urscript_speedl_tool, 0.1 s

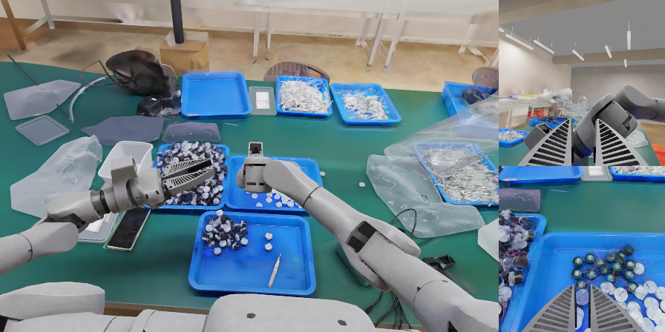R 40 798 841, -1 71 70, 100 0 1, 17. L -81 567 627, 94 -21 28, 27 -5 -96, 28. Camera 852, 3 66 75, 100 -4 0

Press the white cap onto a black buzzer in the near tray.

speedl(in_tool([0.025, 0.004, 0.024, 0.00, 0.00, 0.00]), a=5) # right
rq_move(236) # right
speedl(in_tool([0.000, 0.000, 0.000, 0.00, 0.00, 0.00]), a=5) # left
rq_move(194) # left
